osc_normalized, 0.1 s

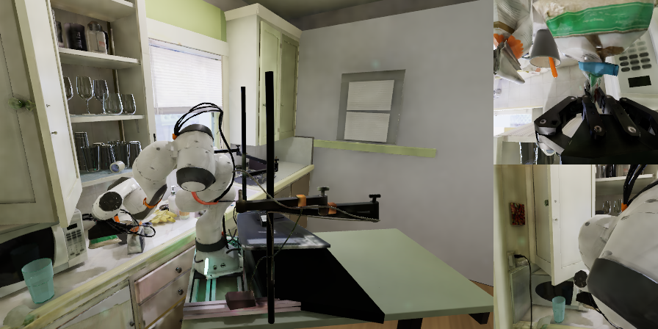R 494 -80 222, 52 -70 -50, 83 54 11, 18. Camera -94 1001 715, -7 -97 -23, -100 8 0

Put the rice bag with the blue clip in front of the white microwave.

[0.023, 0.070, -0.035, -0.064, -0.016, -0.018, 0.99]
